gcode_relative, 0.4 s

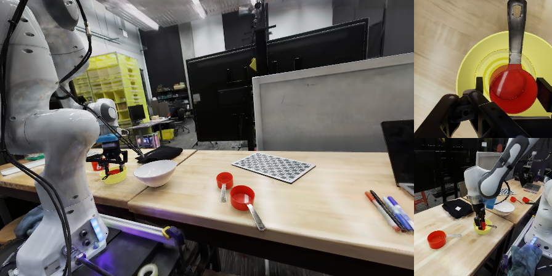R 303 189 37, -22 -10 -97, -39 92 0, 64. Camera -275 -558 339, 90 38 -23, 36 -92 -13

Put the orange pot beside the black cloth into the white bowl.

G91 G1 X7.7 Y3.9 Z36.1 A0.2 B-0.1 C0.1 S64.2
